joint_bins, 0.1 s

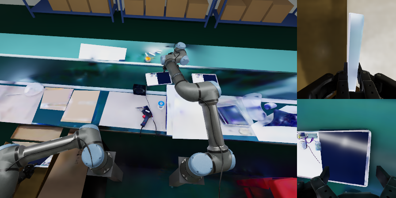R joints -75 -151 -38 -80 103 2, 850 -150 62, -5 23 -97, 20 -95 -23, 88. L joints 28 -168 -67 -72 53 42, -7 956 -299, 76 -16 -63, 64 3 77, 18. Camera -186 -10 1079, 57 2 -82, 7 -100 2

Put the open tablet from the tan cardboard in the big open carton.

128 128 128 128 128 128 255 129 124 133 123 126 131 0
